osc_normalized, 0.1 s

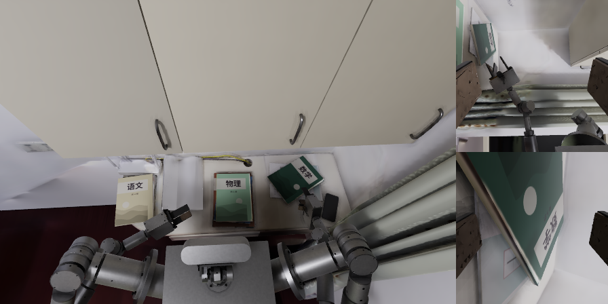R 346 -443 58, 88 5 -47, 47 3 88, 78. L 224 128 275, 47 -88 0, -1 -1 100, 77. Camera -97 -20 1296, 51 -3 -86, -5 -100 1

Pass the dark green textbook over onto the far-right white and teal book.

[-0.063, -0.004, 0.067, -0.002, -0.005, -0.002, -0.99, 0.000, 0.000, 0.000, 0.000, 0.000, 0.000, -1.00]
